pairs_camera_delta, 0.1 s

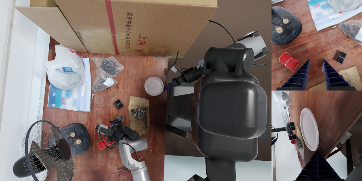R 205 -17 1157, -79 35 51, 49 -14 86, 0. L -161 206 991, -55 -17 82, 38 -92 7, 38. Camera 1163, 0 -7 -100

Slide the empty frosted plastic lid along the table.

R: position x=+0 y=+0 z=+0 rotation rx=+0.0 ry=+0.1 rz=+0.0 | L: position x=+0 y=+0 z=+0 rotation rx=-0.1 ry=+0.0 rz=-0.1 grip=+1
